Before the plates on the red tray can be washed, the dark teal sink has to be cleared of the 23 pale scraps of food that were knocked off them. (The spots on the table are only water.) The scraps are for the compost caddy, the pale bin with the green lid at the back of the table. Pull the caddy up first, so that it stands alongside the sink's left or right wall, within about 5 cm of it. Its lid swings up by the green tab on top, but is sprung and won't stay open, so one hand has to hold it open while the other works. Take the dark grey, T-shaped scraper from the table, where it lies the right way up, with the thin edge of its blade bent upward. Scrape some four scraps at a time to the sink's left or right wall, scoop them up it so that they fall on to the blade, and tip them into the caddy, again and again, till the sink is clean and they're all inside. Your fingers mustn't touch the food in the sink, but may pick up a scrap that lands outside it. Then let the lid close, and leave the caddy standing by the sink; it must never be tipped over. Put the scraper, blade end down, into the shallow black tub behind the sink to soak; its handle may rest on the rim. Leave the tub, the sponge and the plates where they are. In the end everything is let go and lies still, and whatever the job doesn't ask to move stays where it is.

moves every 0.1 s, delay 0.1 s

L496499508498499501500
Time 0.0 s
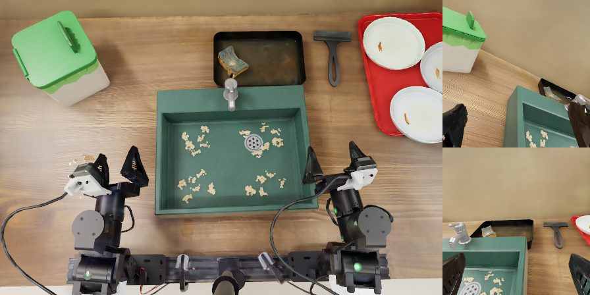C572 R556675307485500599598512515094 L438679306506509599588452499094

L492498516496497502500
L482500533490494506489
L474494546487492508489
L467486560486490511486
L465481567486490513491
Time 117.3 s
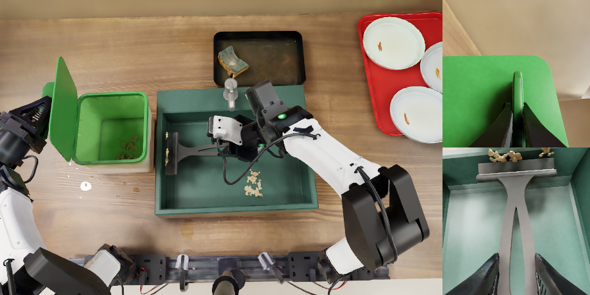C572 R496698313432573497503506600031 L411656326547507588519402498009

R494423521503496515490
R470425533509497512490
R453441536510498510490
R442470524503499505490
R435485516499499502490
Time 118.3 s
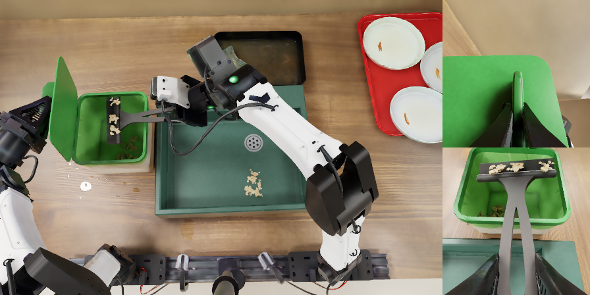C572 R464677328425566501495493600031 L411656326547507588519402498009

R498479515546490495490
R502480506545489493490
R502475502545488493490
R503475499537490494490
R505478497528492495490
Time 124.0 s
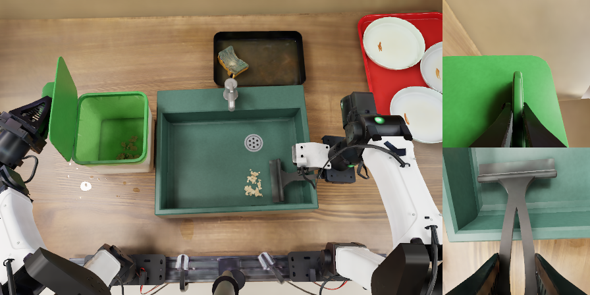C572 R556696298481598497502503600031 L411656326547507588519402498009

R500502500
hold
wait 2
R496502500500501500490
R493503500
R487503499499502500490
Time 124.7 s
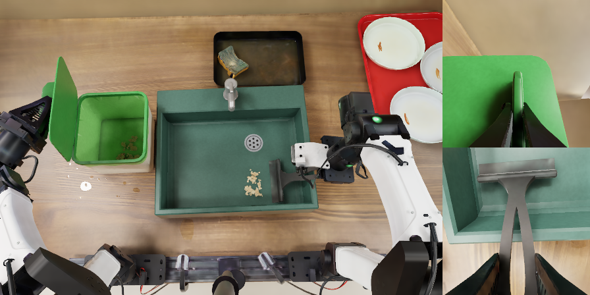C572 R555697299482598497503504600031 L411656326547507588519402498009

R484502499499503500490
R477501499499504500490
R473500500499504500490
R466500502499504500490
R461499504500504500490
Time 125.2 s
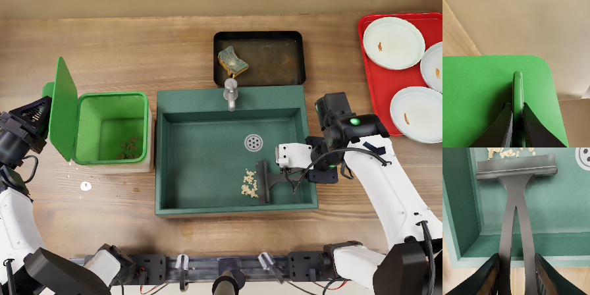C572 R546698298482598496502504600031 L411656326547507588519402498009

R458497507500504501490
R457494509501505501490
R457493511501505501490
R456492512502505501490
R456491513502505501490
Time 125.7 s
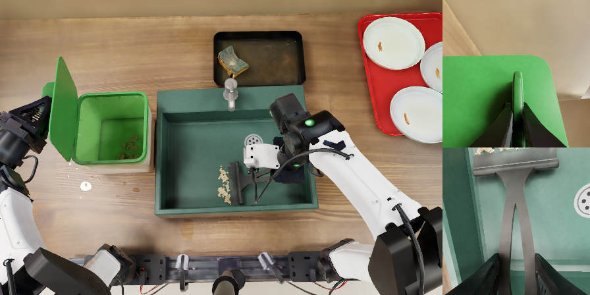C572 R528699299483598494501506600031 L411656326547507588519402498009

R455491512502505501490
R454491513503504501490
R454491513503504502490
R455491512503504502490
R455491512503504502490
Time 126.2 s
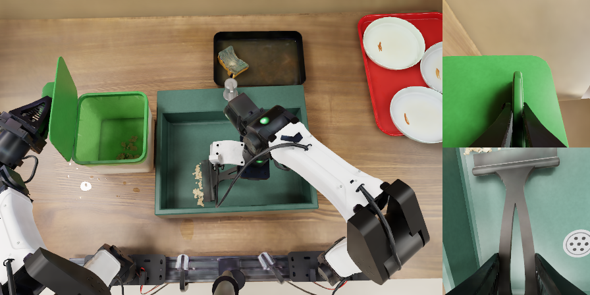C572 R510699300485599494502506600031 L411656326547507588519402498009

R457491510503503502490
R460491509502503502490
R467491507502503502490
R472491506502503502490
R477489505502502501490
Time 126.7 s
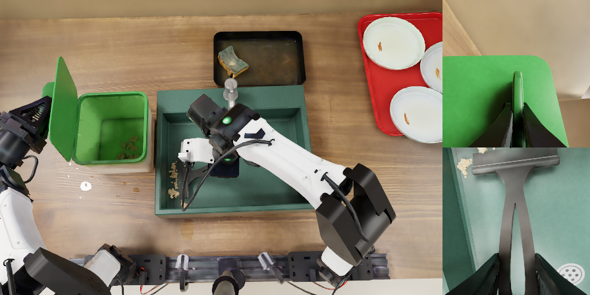C572 R495700302484599495503505600031 L411656326547507588519402498009

R478488505
R479485505
R480484505502501503490
R482486506502500504490
R485489505501499505490
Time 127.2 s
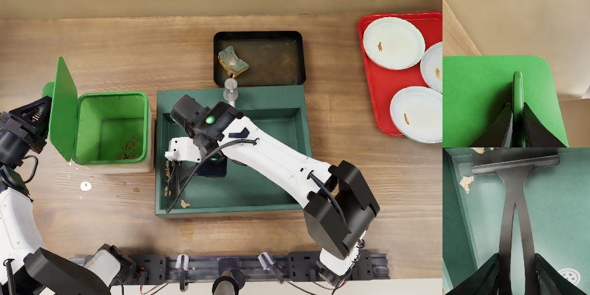C572 R489698302487599496504504600031 L411656326547507588519402498009

R487487503501499505490
R487483502501499506490
R487480503501499510490
R487478504501498515490
R491479503501498522490
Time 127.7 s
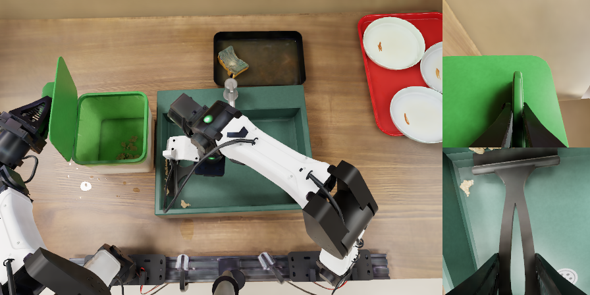C572 R488697302487599497505504600031 L411656326547507588519402498009

R495480503501497528490
R498480501501496532490
R500481498499496534490
R505480493497495536490
R509479488496494537490
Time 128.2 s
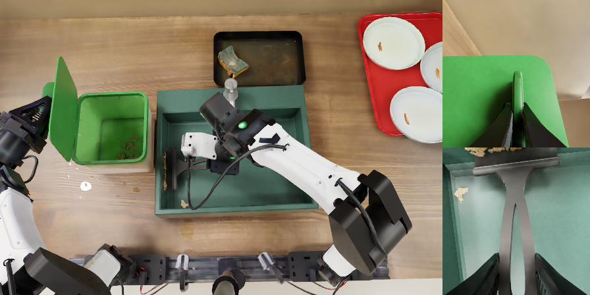C572 R492700305461592500505502600031 L411656326547507588519402498009

R512467490495494533490
R514457493496494528490
R505447512499495521490
R499442526501495515490
R488436545504496512490
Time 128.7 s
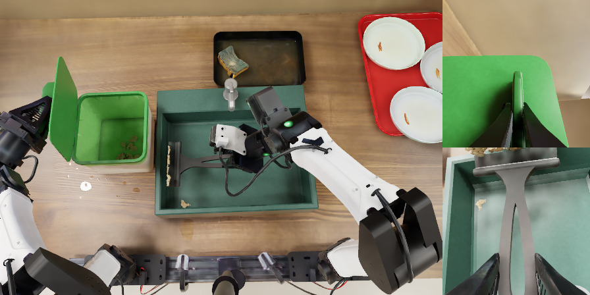C572 R499692305436577493505513599031 L411656326547507588519402498009

R484438556506498511490
R468455547506499508490
R453467538506499506490
R442479525503499503490
R437485518
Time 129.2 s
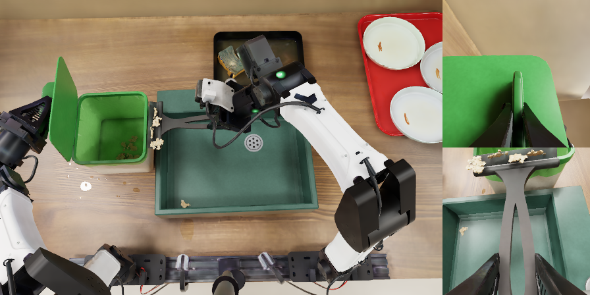C572 R487677323431572496502508600031 L411656326547507588519402498009

R439487520506500500490
R441486525512499500490
R461484525524496499490
R481483521534493497490
R496481518541491495490
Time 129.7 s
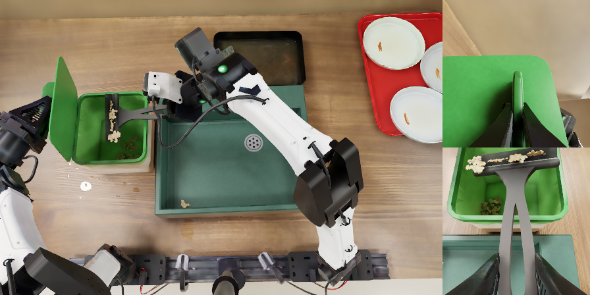C572 R463677330432574502497494600031 L411656326547507588519402498009

R502481514545490493490
R505477507544489493490
R506472503543489493490
R507474501534491494490
R508479499526493495490
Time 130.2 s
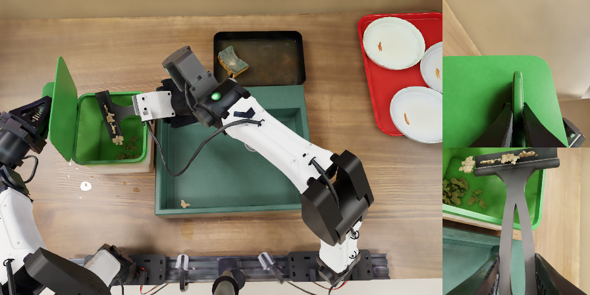C572 R460677334435570529482449584031 L411656326547507588519402498009

R508481501517496497490
R507480501511497498490
R508478497501501500490
R510477493493503500490
R512469489481508501490
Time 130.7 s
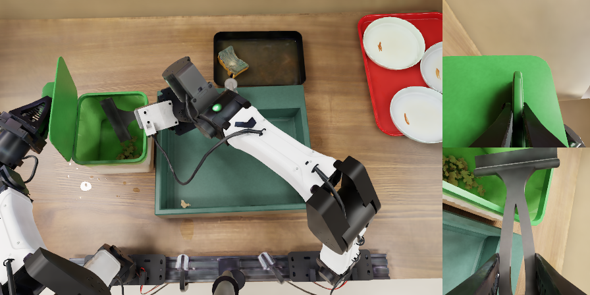C572 R462679332440573533473443578031 L411656326547507588519402498009

R510461489473513503490
R511455499470517509490
R514458508469519512490
R536470514475519512490
R552479514482518511490
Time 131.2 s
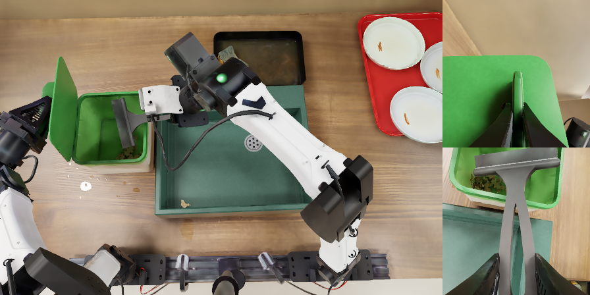C572 R471670328446583514488476596031 L411656326547507588519402498009

R565485509486516509490
R572482502488515509490
R571475501492513510490
R569475501493513509490
R562479501494511509490
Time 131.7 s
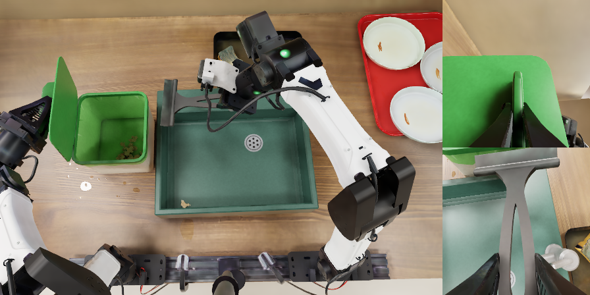C572 R499671333446583510515498599031 L411656326547507588519402498009

R556482502495509508490
R541482501498506507490
R529481501501503507490
R514481499503500506490
R505481496504498505490
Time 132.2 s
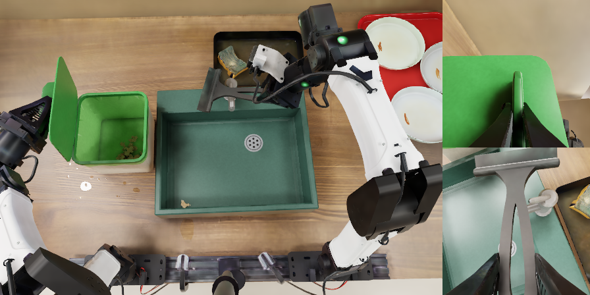C572 R520670336445583511531509595031 L411656326547507588519402498009

R500481496505498505490
R500481496505498504490
R501482496504498504490
R501482496504499504490
R501483497504499504490
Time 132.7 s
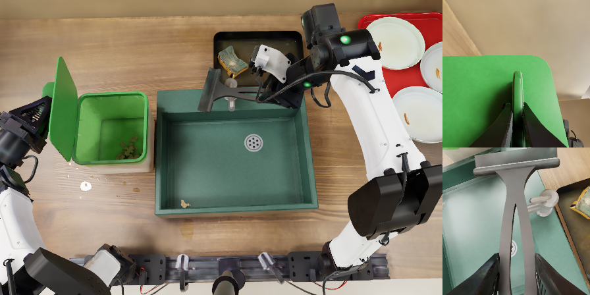C572 R520670335443582510530509595031 L411656326547507588519402498009

R501487498503499503490
R500493500
hold
R500499502
R500500503
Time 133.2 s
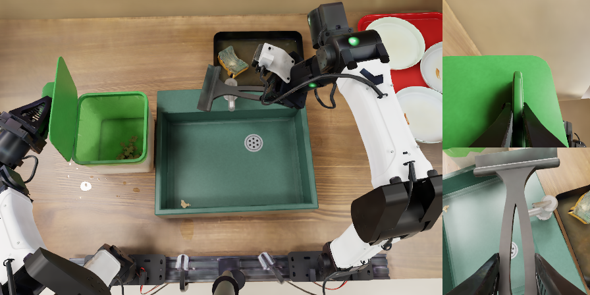C572 R520666334440579512528507596031 L411656326547507588519402498009

R500500503
R500500502
R500502502
R500503501
R500503501
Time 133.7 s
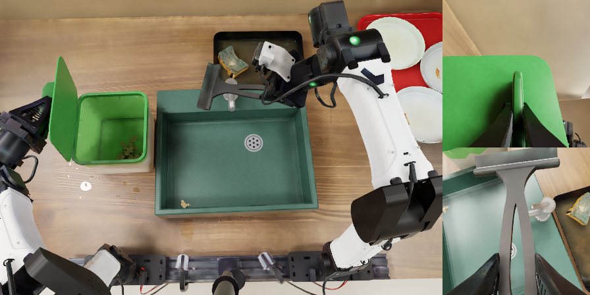C572 R520665335440579513528506596031 L411656326547507588519402498009

R500503501
R500503501
R502504493498499496490
R503505485497497493490
R503504472497494488490
R502502462498491484490
R496501455500488480490
R495501452503487477490
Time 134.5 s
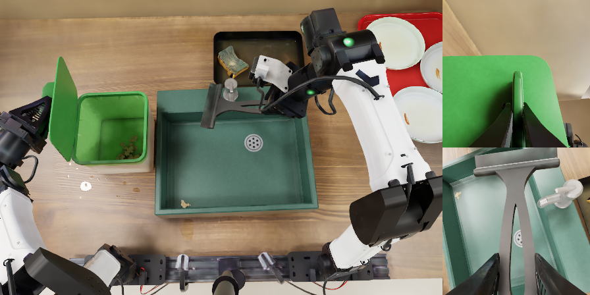C572 R520667325449586501524513596031 L411656326547507588519402498009

R493514453503489474490
R492530455502492471490
R490542459501495471490
R489546463502497471490
R497543472503499479490
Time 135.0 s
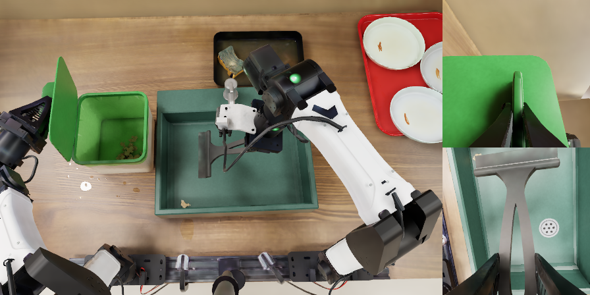C572 R512675306477597494507508599031 L411656326547507588519402498009

R504542479504501486490
R512538485502503491490
R513529484502502493490
R510515489502502495490
R507506492503501497490
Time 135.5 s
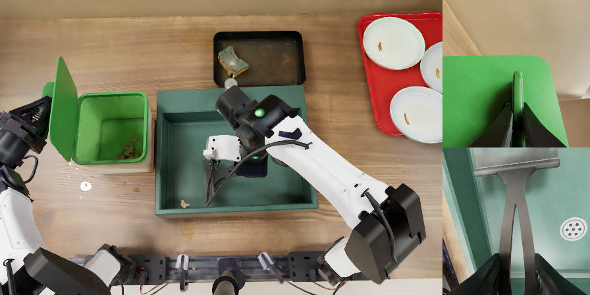C572 R511690299491599493506507600031 L411656326547507588519402498009

R505502496503501498490
R505501496503500498490
R505501496503500498490
R505501496503500498490
R504501498
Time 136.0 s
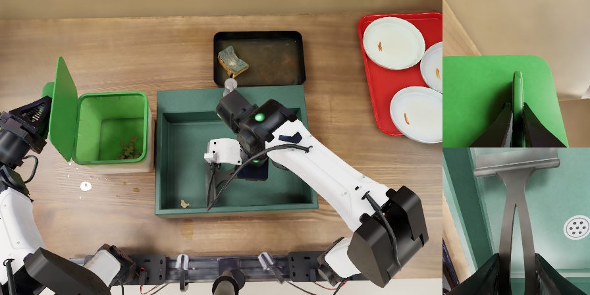C572 R512691298492600494507506600031 L411656326547507588519402498009

R503501499
R502501500
hold
hold
hold
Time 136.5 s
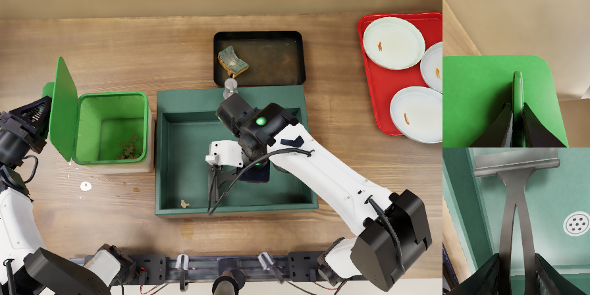C572 R513691297494600496507504600031 L411656326547507588519402498009

hold
R496504504500498508490
R492509508500497517490
R495517508498497526490
R500523506495496530490
R498526503493495533490
R493527501493493535490
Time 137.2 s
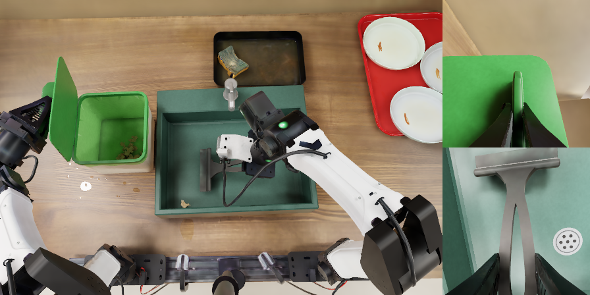C572 R513699303469595501509502600031 L411656326547507588519402498009

R489528500493493536490
R487530498493493535490
R489532492491494528490
R493530486490494522490
R496524486491496517490
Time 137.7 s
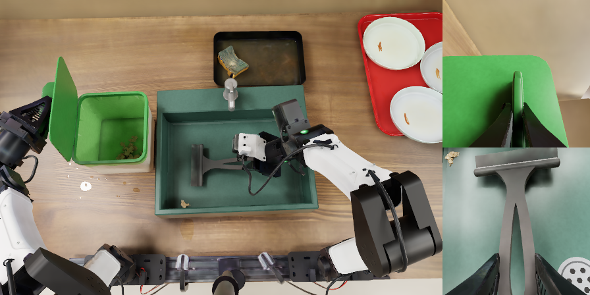C572 R511713307436577498505506600031 L411656326547507588519402498009

R498522489492497514490
R499514491494498510490
R499508492495498507490
R500505494496498504490
R500504496497498503490
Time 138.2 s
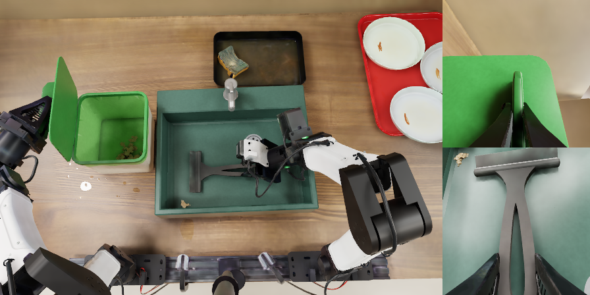C572 R510718304427569494502511599031 L411656326547507588519402498009

R500504497497499503490
R500504497497499503490
R500503498497499503490
R500502499
hold
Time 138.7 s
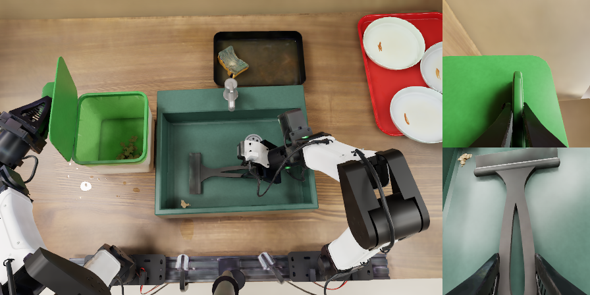C572 R510719304426566491501514599031 L411656326547507588519402498009

hold
hold
hold
R500499501500501499522
R500500501500501499522
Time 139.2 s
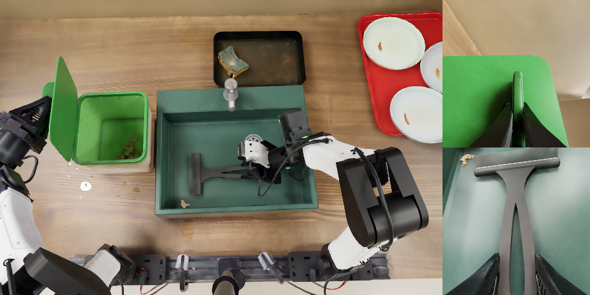C572 R510719303425566491500514599032 L411656326547507588519402498009

R500500501500501499518
R501501502
R501501502
R502501502
R502500502505500501500
R502499502509499504500
R502499499512498506500
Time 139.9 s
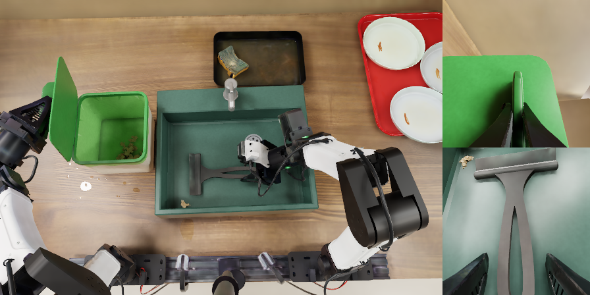C572 R510719304424565492500512599051 L411656326547507588519402498009

R503497495512497508500
R502496495508497506500
R501496494505497504500
R500495495503498503500
R499495494502498503500
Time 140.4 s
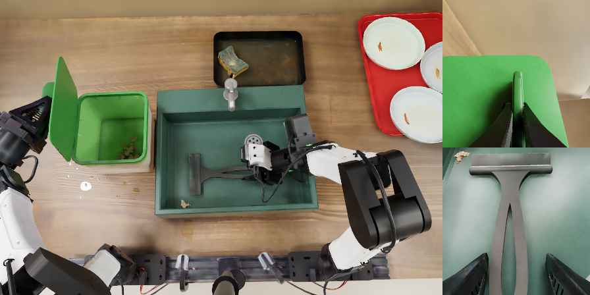C572 R511720305421562498499501600051 L411656326547507588519402498009

R499495494502498503500
R499495495502498503500
R499495496502498503500
R499495498502499503500
R499496499
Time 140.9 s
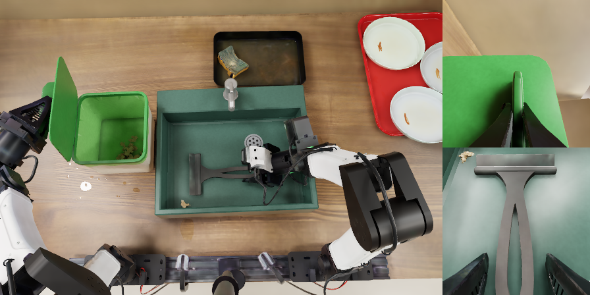C572 R511720304421561498498500600051 L411656326547507588519402498009

R499497500
hold
hold
hold
hold
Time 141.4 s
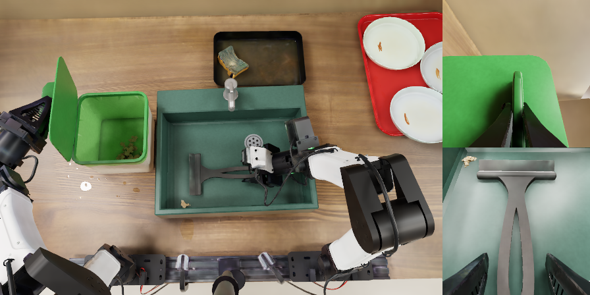C572 R510719304420559498497499600051 L411656326547507588519402498009

R500503500500500500492
R500505500500500500492
R500506499
R501506498
R501506497
R501506497497500499500
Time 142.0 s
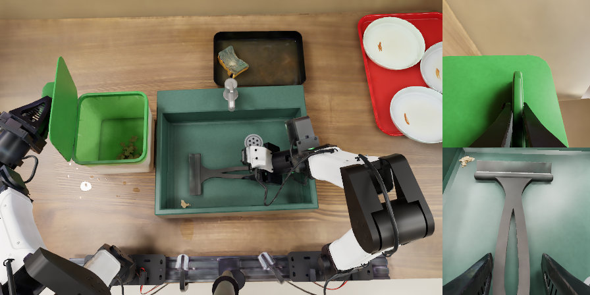C572 R510719304419559500497497600044 L411656326547507588519402498009

R501506497497500499500
R500506497
R500506497
R500505497
R500503498
R500502499
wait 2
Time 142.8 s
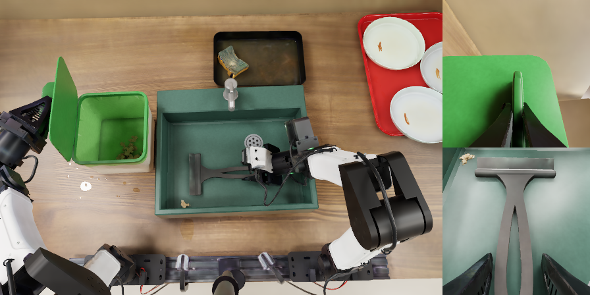C572 R510720304419559499497499600044 L411656326547507588519402498009

hold
R500500500500500500460
R500500500500500500460
R500500500500500500470
R500500500500500500469
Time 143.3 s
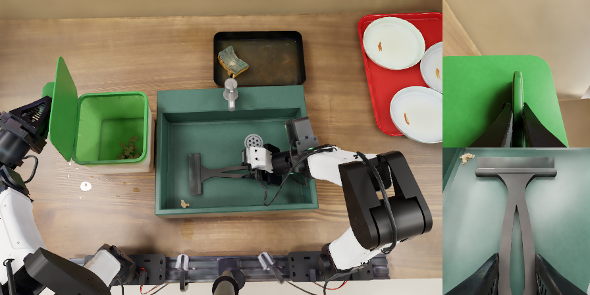C572 R510720304420559498497499600032 L411656326547507588519402498009

R500500500500500500470
hold
R500493502503500499490
R500486504505500499490
R505472502505501490490
R510460499506501481490
R509451504509501474490
R508450510512500470490
R505456510511501468490
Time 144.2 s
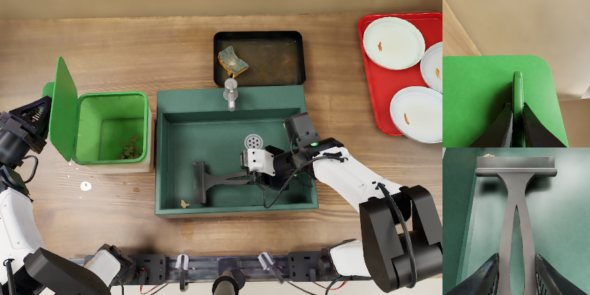C572 R514709298433574493496506600032 L411656326547507588519402498009

R504460510510503467490
R500464510511504467490
R497465510512505467490
R496474510510505473490
R497483510508505478490
